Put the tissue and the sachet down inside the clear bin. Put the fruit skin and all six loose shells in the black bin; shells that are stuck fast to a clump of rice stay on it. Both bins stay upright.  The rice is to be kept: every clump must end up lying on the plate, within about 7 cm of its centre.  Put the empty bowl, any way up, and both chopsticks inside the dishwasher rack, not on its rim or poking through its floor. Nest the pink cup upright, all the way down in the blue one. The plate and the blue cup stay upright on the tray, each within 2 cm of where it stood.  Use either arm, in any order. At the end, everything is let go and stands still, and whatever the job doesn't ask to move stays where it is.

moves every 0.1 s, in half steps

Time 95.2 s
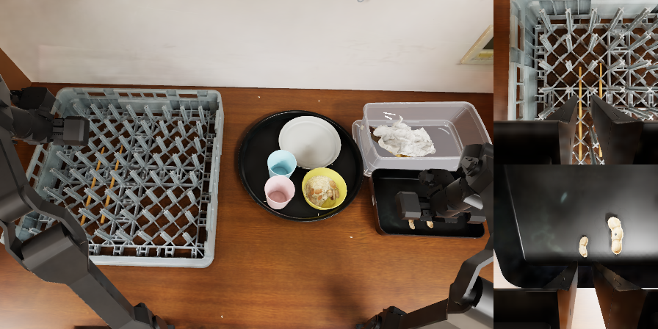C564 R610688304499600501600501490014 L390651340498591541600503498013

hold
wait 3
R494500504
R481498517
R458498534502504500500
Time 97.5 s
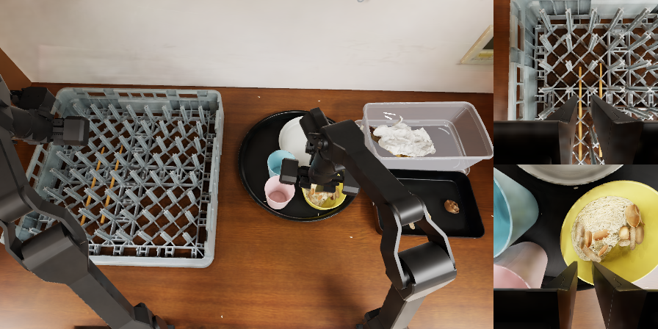C564 R542686323499600500598501478014 L390651340498591541600503498013

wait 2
R501524512500500504500
R502568530501500510500
R504580534501500510500
R503546518
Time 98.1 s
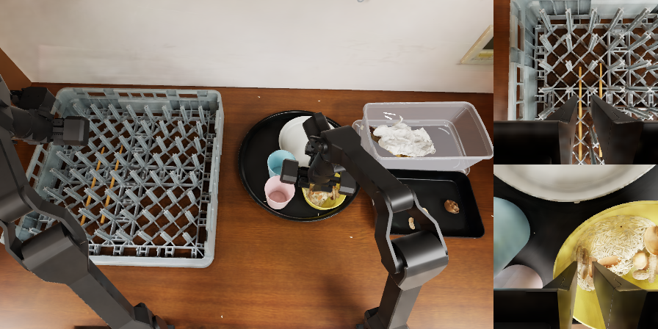C564 R543697328493600500597506478014 L390651340498591541600503498013

R500510506
hold
hold
hold
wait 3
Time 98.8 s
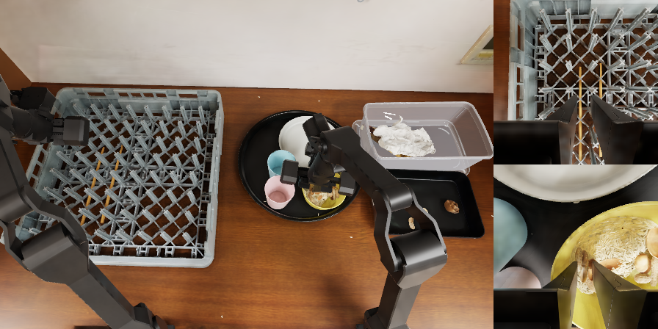C564 R543697327493600499597506478014 L390651340498591541600503498013

R500500500500500500491
R500500500500500500491
hold
hold
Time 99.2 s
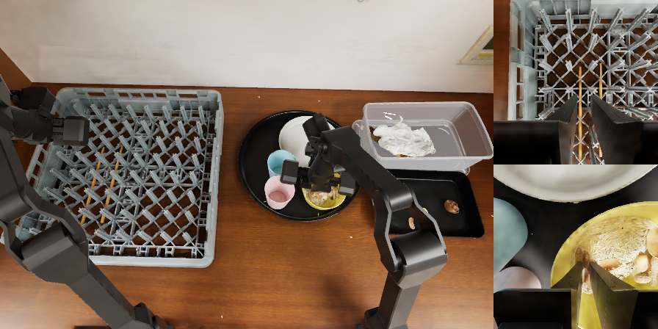C564 R543697327493600500597506478005 L390651340498591541600503498013

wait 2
R500460500500500500507
R500422500
R500398498
R502400496
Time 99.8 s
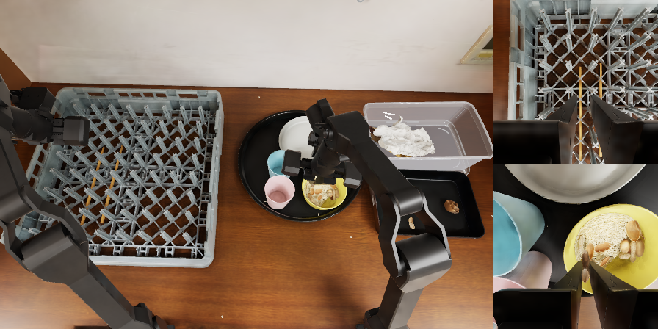C564 R543683328493600499597506478005 L390651340498591541600503498013

R500404498
R500404498
R500442498
R500482498
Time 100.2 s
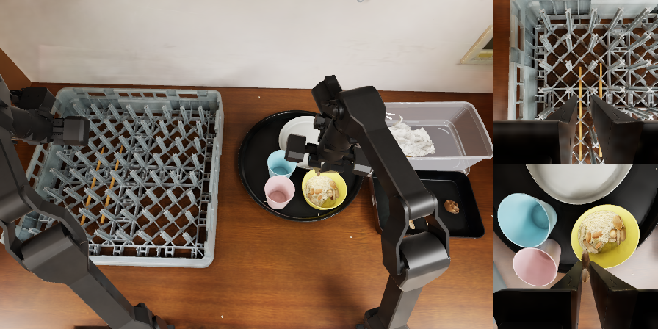C564 R543667328493600500597506478005 L390651340498591541600503498013

hold
hold
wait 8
R508504504
R537516512504498500500
